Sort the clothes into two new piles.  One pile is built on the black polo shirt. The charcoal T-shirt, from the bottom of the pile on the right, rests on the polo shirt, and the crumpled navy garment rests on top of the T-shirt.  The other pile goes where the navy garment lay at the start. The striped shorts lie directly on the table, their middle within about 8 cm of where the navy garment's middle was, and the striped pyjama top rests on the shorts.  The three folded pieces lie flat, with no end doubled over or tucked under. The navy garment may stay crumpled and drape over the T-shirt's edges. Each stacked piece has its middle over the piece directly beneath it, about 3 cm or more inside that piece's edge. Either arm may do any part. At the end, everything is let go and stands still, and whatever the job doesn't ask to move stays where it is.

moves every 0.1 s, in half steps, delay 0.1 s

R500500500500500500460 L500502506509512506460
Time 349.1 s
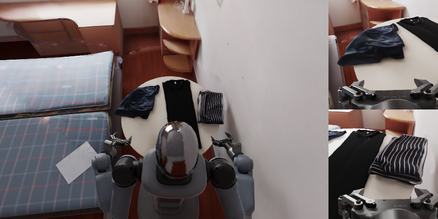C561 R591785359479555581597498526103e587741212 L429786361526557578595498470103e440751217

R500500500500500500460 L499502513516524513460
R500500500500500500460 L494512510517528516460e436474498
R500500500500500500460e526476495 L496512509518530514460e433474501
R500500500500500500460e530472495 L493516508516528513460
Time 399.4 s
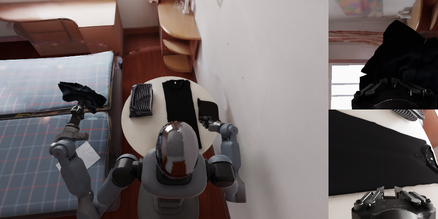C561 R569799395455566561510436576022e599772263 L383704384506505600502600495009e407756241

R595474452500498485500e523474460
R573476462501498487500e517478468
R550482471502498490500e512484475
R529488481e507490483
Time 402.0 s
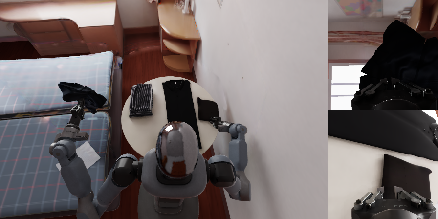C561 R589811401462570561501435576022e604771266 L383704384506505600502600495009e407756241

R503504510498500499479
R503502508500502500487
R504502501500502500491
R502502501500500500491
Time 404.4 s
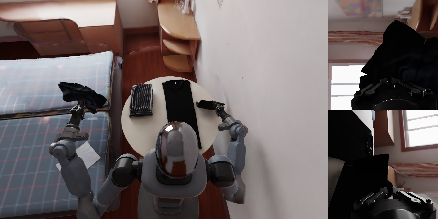C561 R587766419464523590499403524010e597774264 L383704384506505600502600495009e407756241

R481458525514498501491
R473448535517498500491e507502526
R467436541522498500491e507502535
R461450543518498499491
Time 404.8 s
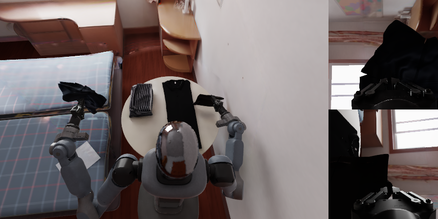C561 R583757425463512592499401513010e596775270 L383704384506505600502600495009e407756241

R448466544513496501491
R441470545510496502491
R440478543506496502491 L514488523507504503492
R436488541502494501491 L529478546515508506492
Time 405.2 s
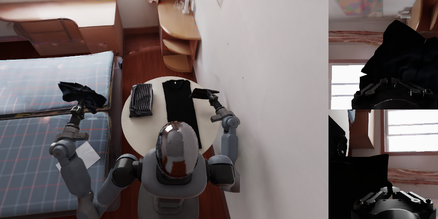C561 R573751434461506592499400505010e594777278 L383704385506504600502600496009e406756242

R437494539 L537474558517510505492
R462494526 L521486534510506502492
R458496524499496502491 L521488534510506502492
R449498531 L528482548516508504492
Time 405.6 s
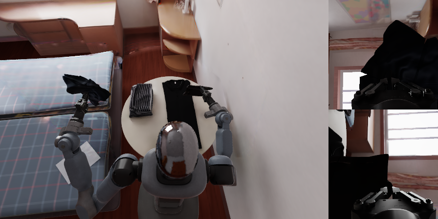C561 R563751440459506591498400506010e591778286 L389700394511494599499600506009e403757249

R431494537501494503491 L539478559517510505492
R459494522e506496528 L521486534510506502492
R464494525500496500491e510492530 L524490531506506500492
R451498532 L534488544508506501492
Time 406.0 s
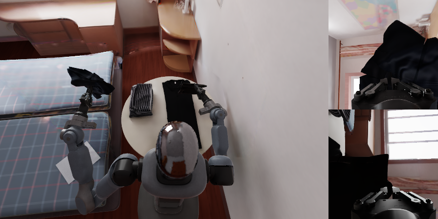C561 R553752446457507590499400507010e589779293 L395696402517486598497599515009e400758256

R431496539500494500491 L545486555510508502492
R456496523 L528492533506504502492
R463496524499496502491e507492531 L529494531504504501492
R449498531e504490538 L539492542504504500492
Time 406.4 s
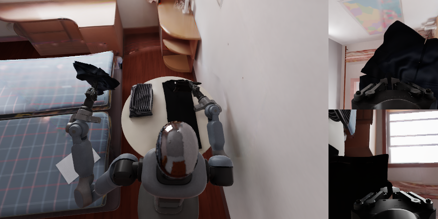C561 R543753452454508589498400508010e587778301 L402695411521481596496598520009e397758262

R434498536500494500491 L551492550506506500492
R459496522 L531496530
R476508490497498501491 L532498528500504500492
R477522467496498500491e519502475 L543498539500504500492
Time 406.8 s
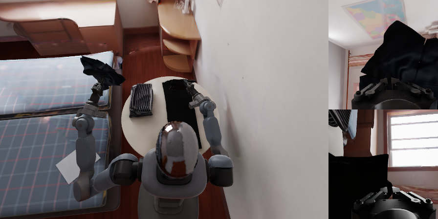C561 R534754457452509587498400509010e586777306 L410694418524479595496597523009e393757269

R466528456494496500491e521502470 L555498546
R483524446494498500491 L554498548500504500492
R497522436493498501491 L555496546502506501492
R505526433494500500491 L553496545502506501492
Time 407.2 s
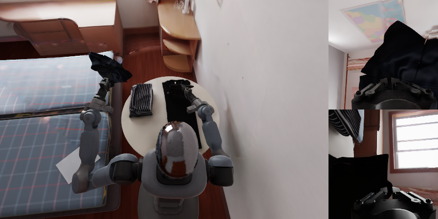C561 R530762448451514586497401515010e589777300 L420694427527479594497597523009e390755277

R505510461 L532500528
R501514460496500500491e519498464 L532496528
R505524450494500500491e522496455 L543498539500502500492
R504538437490498498491 L556498544500506500492
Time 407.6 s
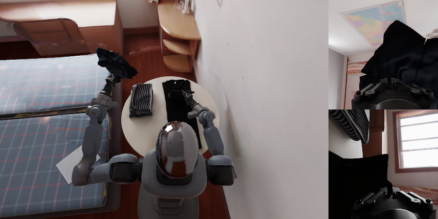C561 R532767439452519586497402519010e592778290 L429694434529479593497597523009e389753286

R500518461494498500491 L530496527
R503520465493500501491 L529498529500502500492
R505534455491500501491 L542500540500504500492
R505550444487500499491 L555500546
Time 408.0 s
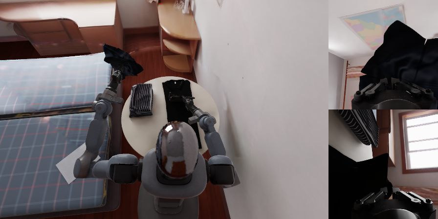C561 R532774429451524584496403526010e594777282 L437694441532479592498597523009e389753295

R504526467492500499491 L531498530
R504526469492500499491 L534498529501504498492
R505538461489500500491 L542498540
R505554450483500500491 L555500546500504500492e524502559
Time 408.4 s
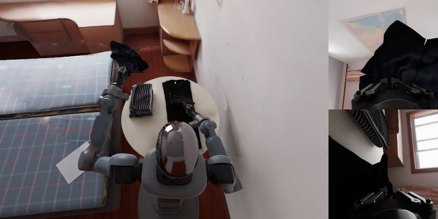C561 R533782422452531582495406533010e596776275 L446694448534479592499597523009e393754304

R504528469491500501491 L532498528e512498535
R504528474492500499491 L529498529500504500492
R503544467486500499491 L542498540
R504558458481500499491 L557500546500504500492
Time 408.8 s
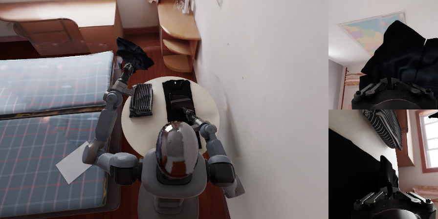C561 R534791414452539579494409542010e597775270 L454694455536479591499597523009e396755313

R501532475489500500491 L534500529
R500534478489500500491 L531500530500504500492
R500550472486500499491 L542500540
R501564466481500499491 L553500545500504500492
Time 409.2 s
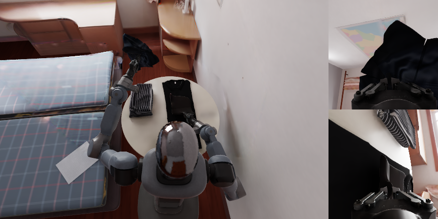C561 R535801409453547575493414550010e598774267 L462694462539479590499597523009e402755321

R500540478487500499491 L534498529
R501514492496500500514 L511496511
R499502497498500499513
R499500497500500500511
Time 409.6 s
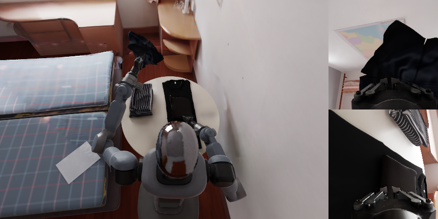C561 R535808405453553571493418557015e598774266 L468694467540479589500597523009e406755327

hold
hold
hold
hold
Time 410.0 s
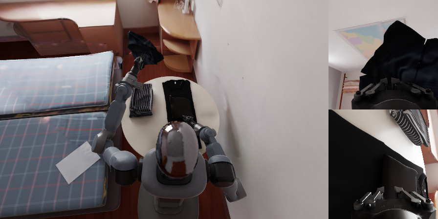C561 R535808405453553571493418557021e598774265 L468694467540479589500597523009e406755327

R503484486
R508474475
R510472476
R505482487
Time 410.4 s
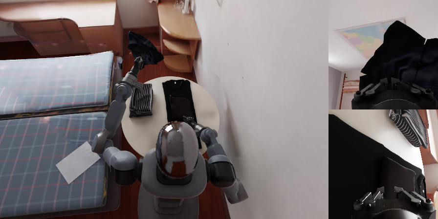C561 R536805402453553571493418556021e599773263 L468694467540479589500597523009e406755327

R504486489
R505486487
R505486487
R504488489
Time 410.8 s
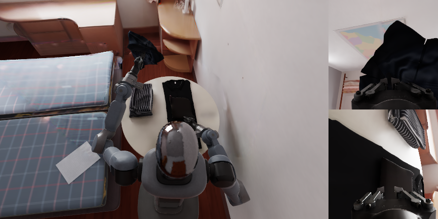C561 R537802399453553571493418556021e600771260 L468694467540479589500597523009e406755327

R504490491
R503490493
R503490493
R505492493
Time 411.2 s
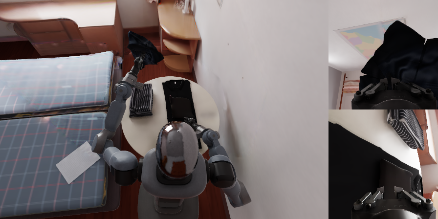C561 R537800397453553571493418556021e601770259 L468694467540479589500597523009e406755327

R505494493
R503496497
Re492504499
hold
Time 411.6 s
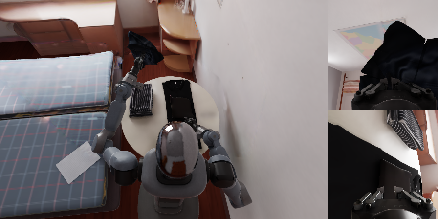C561 R538799396453553571493418556021e602770258 L468694467540479589500597523009e406755327

hold
hold
hold
R520488497504502500500 L528508511497504503492
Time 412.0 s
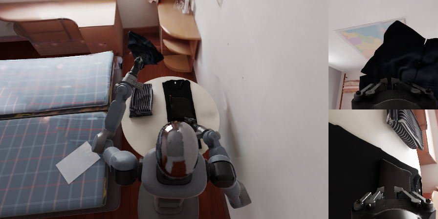C561 R538799397453553571493418556021e601770257 L468694467540479589500597523009e406755328

R542474493509506499500 L556516522493506508492
R553468491512508498500 L572522524490508509492
R532478491509506499500 L543514515493504506492
R533480492509506499500 L543514517495504507492
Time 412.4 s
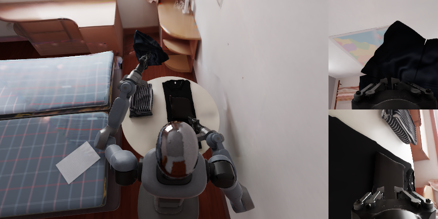C561 R545794395457548576495414551021e603767251 L478696470544485588496598519009e410753333

R544474492511506500500 L556520522493504508492
R553470491512508498500 L572524524490506509492
R533480492507506499500 L543514517493504506492
R533480492509506499500 L541512516493504506492
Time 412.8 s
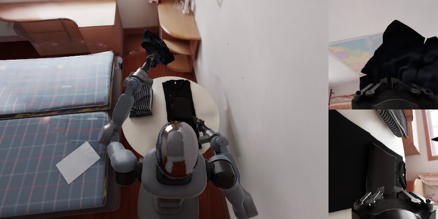C561 R554789394461543581497411545021e603763244 L489699474547491588492599515009e415751339

R544472492512506498500 L554520522492506510492
R553470491512508498500 L573522523492508510492
R533478494509506499500 L542516519493504506492
R533480494508506501500 L543516517493504506492
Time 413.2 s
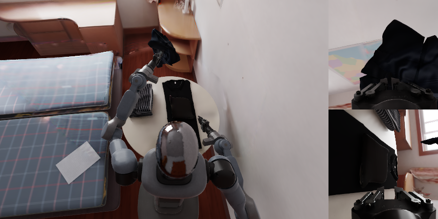C561 R562784393465537586498408539021e603759238 L500702478551497586487599510009e420748346

R542474491511506500500 L553520523492504510492
R555470492512508498500 L572522524489506511492
R535482493507506499500 L543516517493504506492
R533480494509506499500 L541516516493504506492
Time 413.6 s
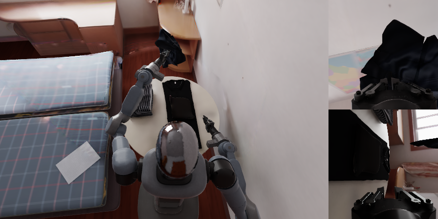C561 R571779391469531590499405532021e602755233 L511705482554505584482598506009e427745352

R542472491511506500500 L551522523492504510492
R554470489511508500500 L570520524492506510492
R535480493509506499500 L541516516493504506492
R514496497 L540520518493504506492
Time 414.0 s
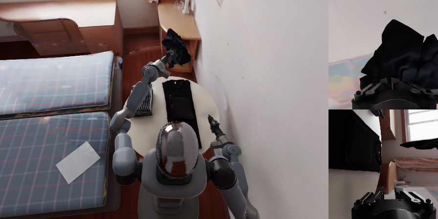C561 R579773389473524593499403525021e600753229 L521708486556511582477597502009e434740357

L553522523492504510492
L570524524489506511492
L540516518493504506492
L536522512491502507492e516464519
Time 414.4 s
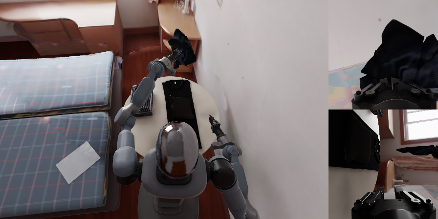C561 R579773389474523594499403524021e600753228 L532711490558518579472596498009e441735362

L551532507487502510492e525456523
L567530505487504512492
L535534477484498509492
L500538451482492508492
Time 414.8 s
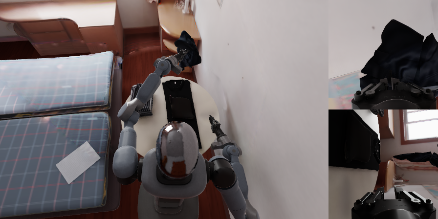C561 R580773389474523594499403524021e600753228 L542716491558529577466594490009e446728365

L493534432484492507492e463514490
L503516454492498503492e469500496
L497516454494498504492
L484522444490492503492
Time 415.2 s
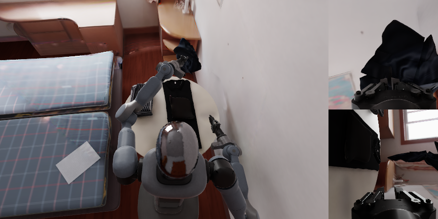C561 R580773389474523594499403524021e600753228 L541722481553538576464591480009e442730364

L485530429488492502492
L497520449493498501492
L494518450493498501492e473502493
L484524442488492502492e467502491
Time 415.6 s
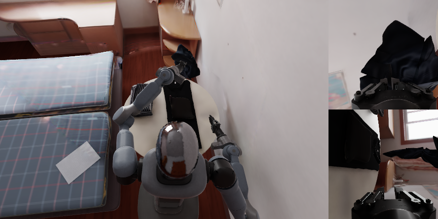C561 R580773389474523594499403524021e600753228 L539726471549543576464589472009e438734362

L484526431488492502492
L496516451496496500492
L491520451495496502492
L483528439491492501492
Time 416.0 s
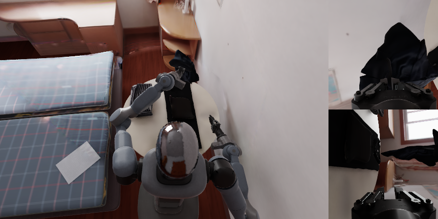C561 R580773389474523594499403524021e600753228 L536730460544548575465587465009e433735360

L485528429489492500492
L494520450494496500492
L493520454496496499492
L484534444492494499492e494538476
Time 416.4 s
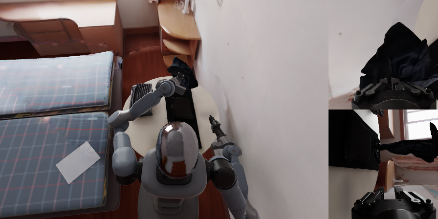C561 R580773389474523594499403524021e600753228 L533734450541552575468585458009e430738357

L484542431490494498492e497546471
L495524453494496498492
L494528457494496498492
L485538451494494498492
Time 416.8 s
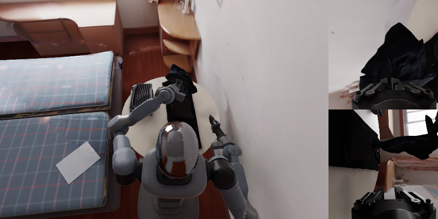C561 R580773389474523594499403524021e600753228 L530740440538555574471583453009e429745352

L486552438493494497492e500556457
L494534457494496498492e515554463
L496542455493498497492
L489546452493496495492
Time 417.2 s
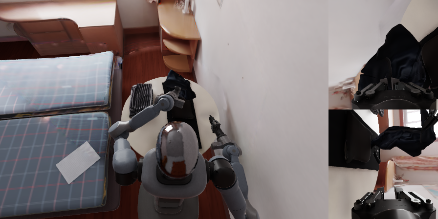C561 R580773389474523594499403524021e600753228 L528747431536557574475582449009e429753346

L486558443493494495492e503562439
L494538461e519558447
L499542459493500495492
L489546457493496495492
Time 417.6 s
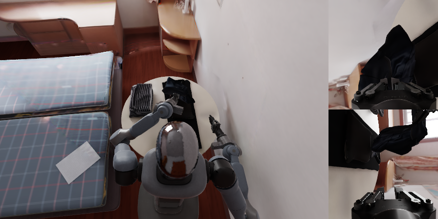C561 R580773389474523594499403524021e600753228 L526756423535558574479581446009e429763336

L487562447493494495492e508558419
L494540461e527556427
L499546459493500495492
L492552460494498493492
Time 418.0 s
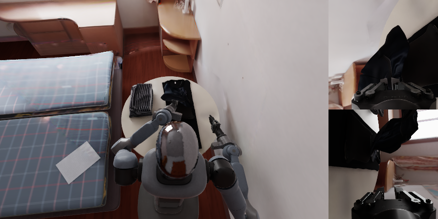C561 R580773389474523594499403524021e600753228 L523764415535559573483581443009e431771323

L489568452493496495492e511546401
L492546467495498496492e529542417
L499546465494500493492
L492554467496498494492
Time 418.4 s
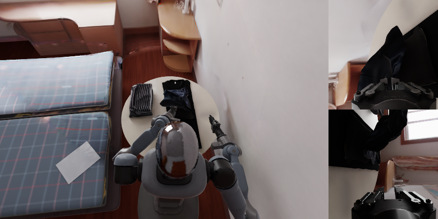C561 R580773389474523594499403524021e600753228 L522774409535559572488580441009e433778308

L492572456493498495492e507522402
L496550468495500496492e523520421
L498550467493500495492
L494558465494498493492
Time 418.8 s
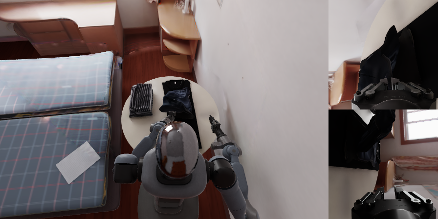C561 R580773389474523594499403524021e600753228 L520784404537559572492579439009e434782293

L493570458493500495492
L493556469494500498492e504502437
L495546474494500498492e511502446
L499540476495500496492
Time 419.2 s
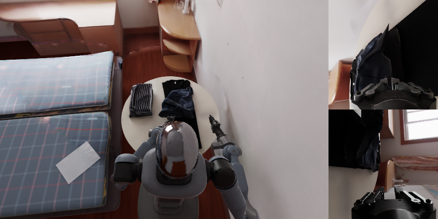C561 R580773389474523594499403524021e600753228 L519793398538559571495578437009e433782281

L496540477495500496492
L497534480
L499528482
L500524485
